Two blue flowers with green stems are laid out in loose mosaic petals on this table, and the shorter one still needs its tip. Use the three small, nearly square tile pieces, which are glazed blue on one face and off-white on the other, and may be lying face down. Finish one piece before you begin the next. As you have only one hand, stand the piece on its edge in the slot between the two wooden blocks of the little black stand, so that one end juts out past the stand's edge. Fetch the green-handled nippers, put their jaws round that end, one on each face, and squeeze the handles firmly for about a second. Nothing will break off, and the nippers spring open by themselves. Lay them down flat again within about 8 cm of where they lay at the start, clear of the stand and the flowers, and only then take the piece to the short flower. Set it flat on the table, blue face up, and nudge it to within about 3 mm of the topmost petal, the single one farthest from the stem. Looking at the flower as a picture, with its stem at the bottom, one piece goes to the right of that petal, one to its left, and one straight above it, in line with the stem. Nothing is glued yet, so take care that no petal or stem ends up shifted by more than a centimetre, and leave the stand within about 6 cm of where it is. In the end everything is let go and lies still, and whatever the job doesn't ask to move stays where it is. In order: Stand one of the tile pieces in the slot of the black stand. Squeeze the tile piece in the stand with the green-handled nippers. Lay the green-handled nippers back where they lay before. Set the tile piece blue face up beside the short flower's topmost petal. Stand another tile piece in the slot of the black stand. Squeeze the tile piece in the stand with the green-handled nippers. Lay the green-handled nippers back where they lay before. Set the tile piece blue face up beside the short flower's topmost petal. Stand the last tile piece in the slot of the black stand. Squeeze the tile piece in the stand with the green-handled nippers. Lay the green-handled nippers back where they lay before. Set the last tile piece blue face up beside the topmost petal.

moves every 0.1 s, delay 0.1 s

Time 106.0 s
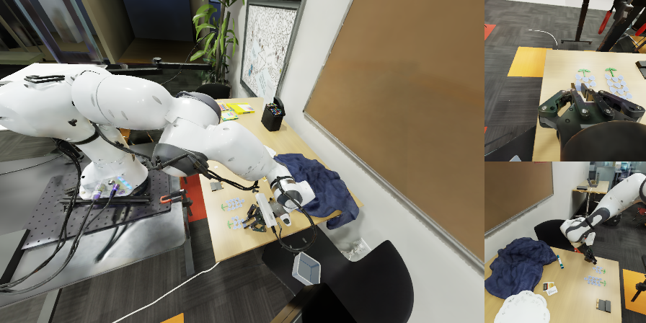C547 R519683315432571481468495595021e471560324

R505501498495502500490
R504500497495502500490
R504501497495501500490
R503501499495501499490
R502502500496501499490
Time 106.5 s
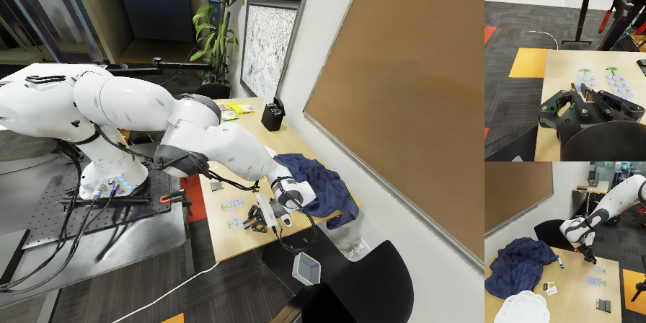C547 R520683314432571480469497595021e472561325

hold
hold
R500500498
R499499498
hold
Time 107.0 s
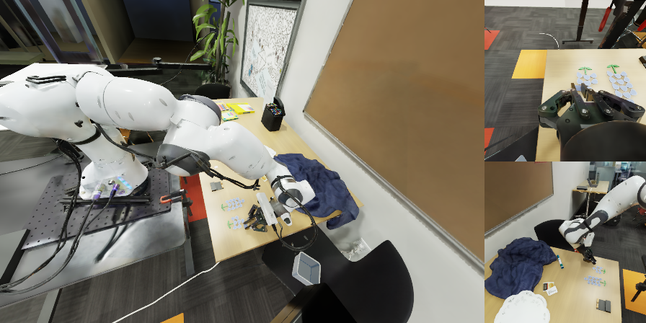C547 R520684314433571478469500595021e472562326

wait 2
R499502500
R499504500
R499506500
R499508500
R500509500
R501510499
R502508499
R503506499
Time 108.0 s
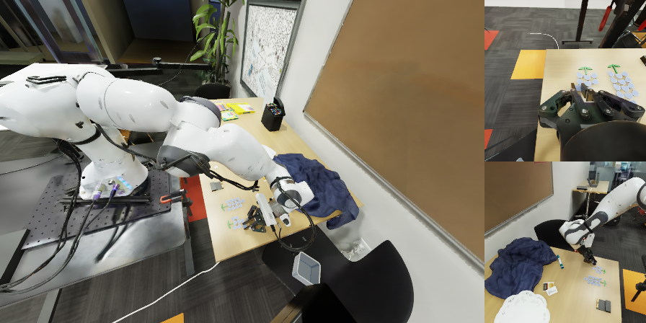C547 R519686314432570479470500595021e472563326

R503505499
R503504499
R503503500
R503503500
R503503500
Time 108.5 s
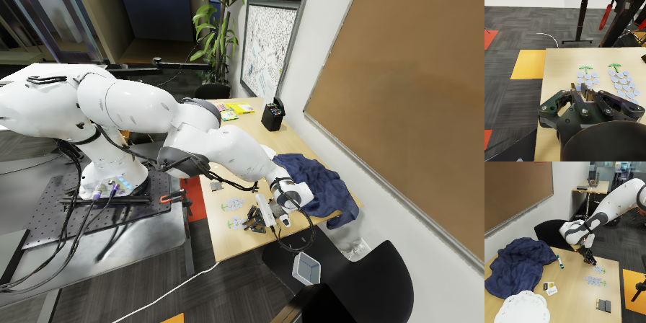C547 R519686314432570479470500595021e471564326

R502502500
R502502500
R502501500
hold
hold
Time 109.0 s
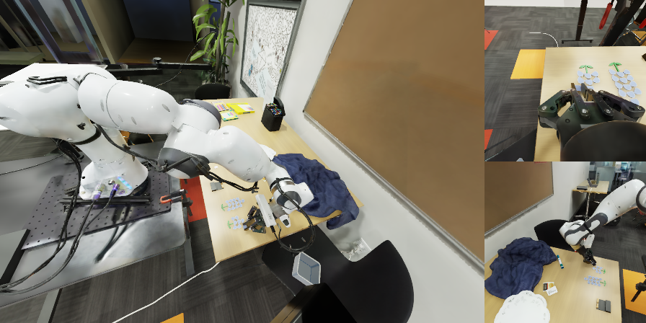C547 R520687314432571479470500595021e471565326

hold
hold
R500500499501499500514
R500500499501499500508
R500500500500500500508
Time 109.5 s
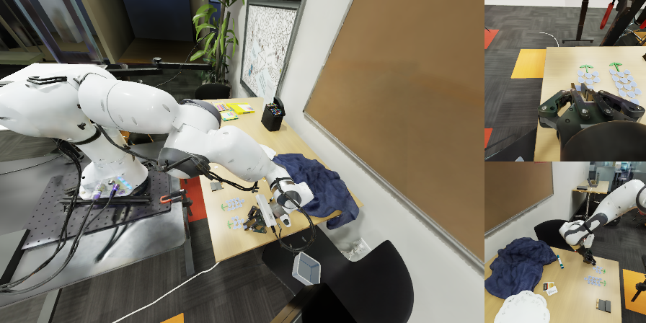C547 R520687314433571478469499595027e471565327

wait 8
R500496500
R500491500
R500488500500500497500
R500484500500499494500
R498482499500498488500
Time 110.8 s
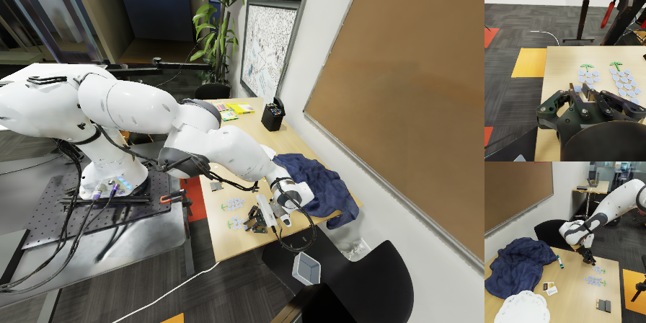C547 R522687314435573478468500595028e471562325

R494479499499498483500
R489478497499498480494
R483477495499498479494
R479479494500497478500
R477482493500497478500
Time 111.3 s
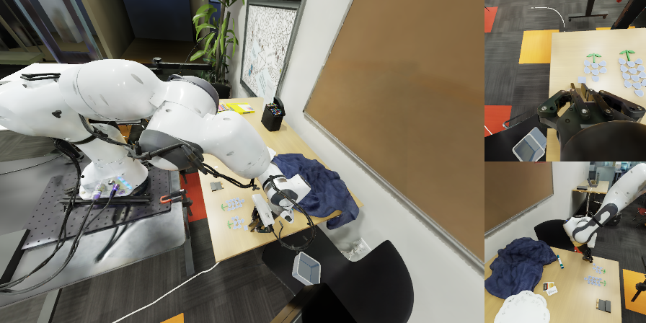C547 R528686312458588476466509594023e469545318

R476484493500498478500
R476486493499498478500
R478487492499498477500
R479488493499498477500
R479487496500499485500
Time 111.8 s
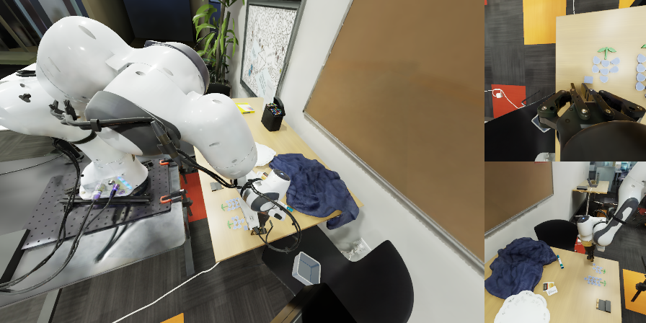C547 R528686308489596475466520592023e465531313

R481487496500500485500
R487487495499500483500
R488488497499500487500
R486489499499501493500
R488488501499502498500
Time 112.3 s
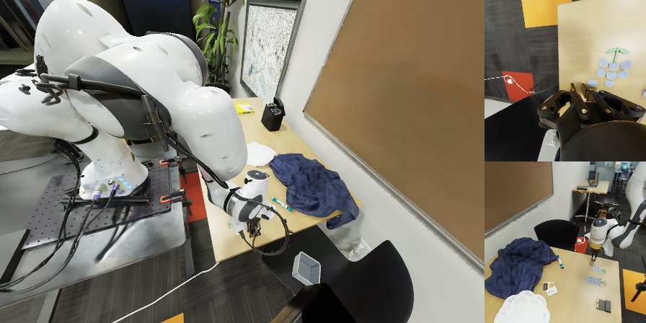C547 R526686306508597475468526591023e464527314

R490487501
R490488500
R489489499
R489490499
R492493500
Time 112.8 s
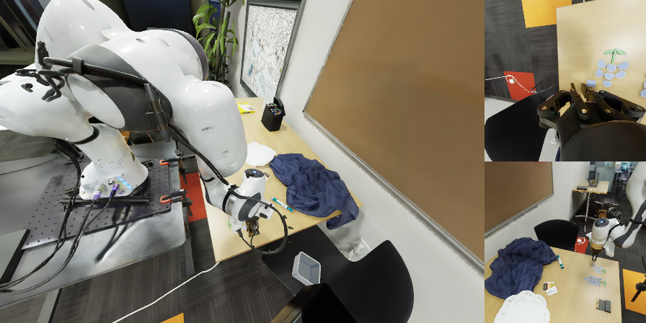C547 R525684307508596474469527591023e464525316

R495496500
R498499501
hold
R501503500
R502503500
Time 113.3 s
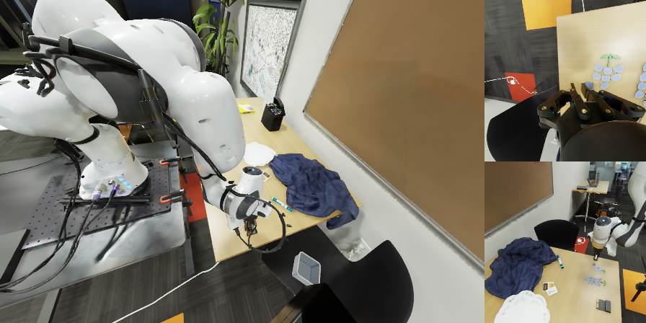C547 R523682307508596474470527591023e463522316

R502503500
R502503500
R502503500
R502503500
R502503500
R502503500
R502503500
R502503500
R503502499
R503502499
R502501500
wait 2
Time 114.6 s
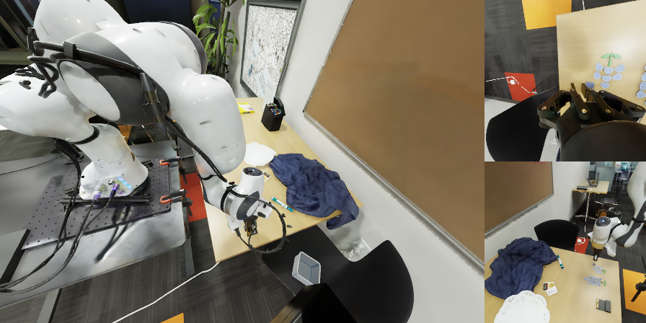C547 R523683307508596474470527591023e464523316

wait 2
R500503500
R501506499
R501507499
R501509499
R501510499
R501508499
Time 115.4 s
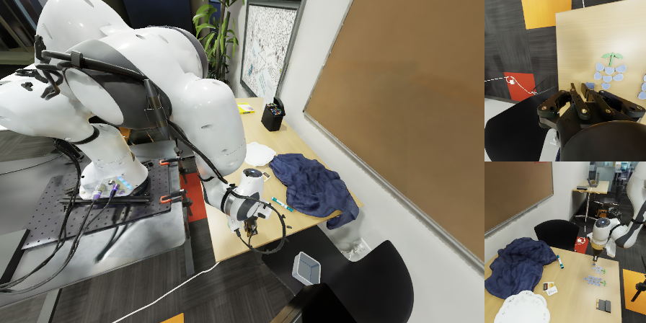C547 R524685307508596474469527591023e464525316

R501508499
R501507499
R501505499
R501503499
R501502499
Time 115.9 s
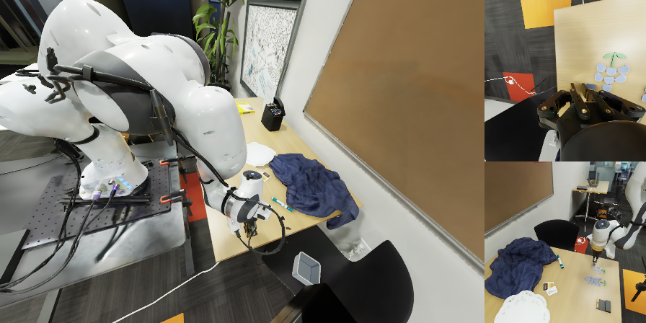C547 R524687307508596475469527591023e465527316

hold
hold
hold
hold
hold
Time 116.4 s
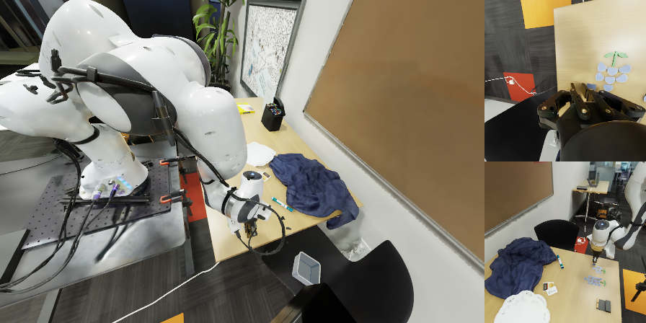C547 R524688306508596474470527591023e465527316

R500500500500500500536
R500500500500500500536
R500500500500500500533
R500500500500500500524
R499500501501500500516
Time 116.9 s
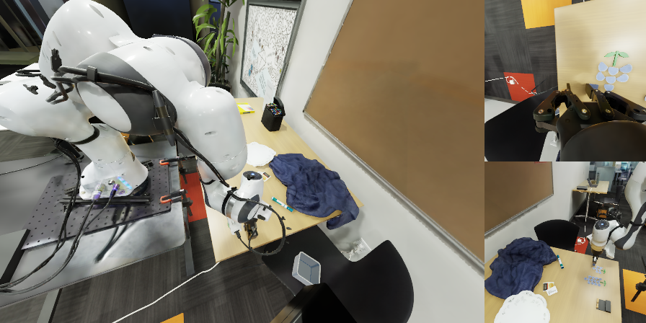C547 R524688306508596474470527591051e465527316

R498500502501500500507
R498500501
R498500501
R498500500
R498500500
R498500500
R498500500
R498500500
R498500500
R498500500
R498500500
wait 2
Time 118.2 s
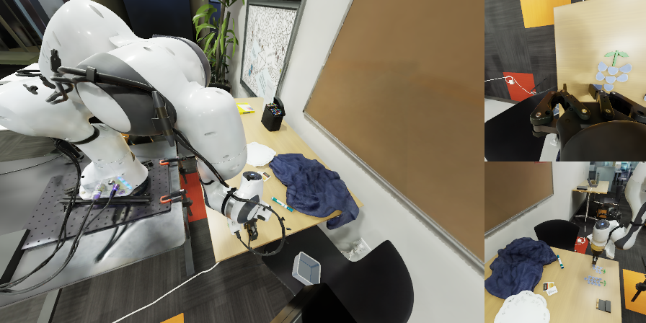C547 R524688306508596475470527592059e465528316

hold
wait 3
R500499500500500500505
R500499500500500500505
hold
hold
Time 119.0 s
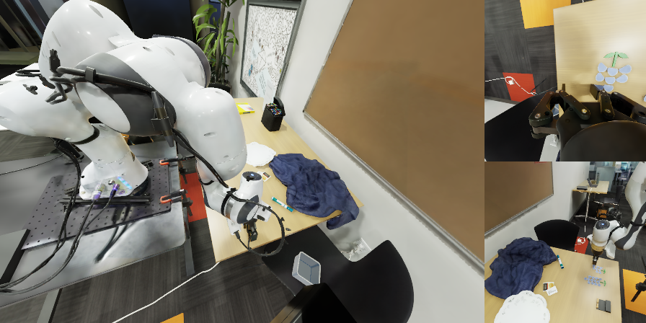C547 R524688306508596475470526592064e465528316

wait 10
R501499500499500500491
R501499500499500500491
R501499499499500500494
hold
hold
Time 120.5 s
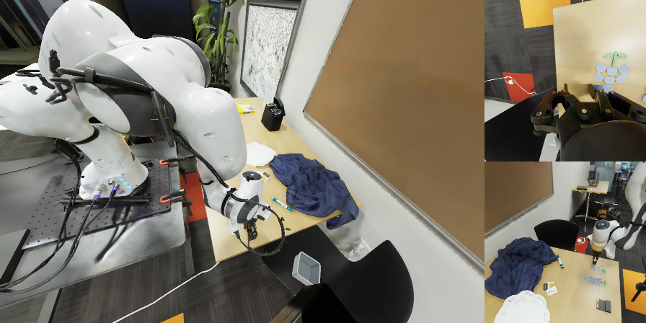C547 R524688306508596475470527592055e465527316

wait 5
R500492500
R500484500
R499477501499497501500
R497472502498495503500
R491474515496491506493
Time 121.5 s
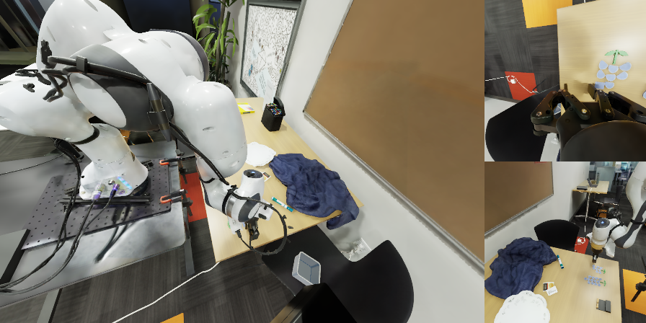C547 R525683306509596473469529591055e464524317

R487477527495488507493
R482484540495486509495
R480489546494485509500
R482493541494486508500
R482495541494486508500
